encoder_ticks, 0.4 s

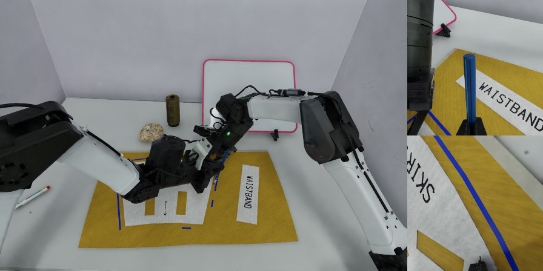R joints 31 146 119 -53 -37 -8, 396 -48 17, -19 59 -79, 61 -56 -56, 0. L joints -55 122 61 43 6 2, 305 -69 94, 45 -84 -31, -88 -47 -1, 6. Camera -178 16 620, 76 -6 -65, -5 -100 4
2398,3708,3404,1445,1628,1959,0,1419,3441,2739,2543,2117,2075,6

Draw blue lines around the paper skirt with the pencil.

2393,3722,3402,1423,1604,1957,0,1415,3446,2746,2555,2104,2063,0
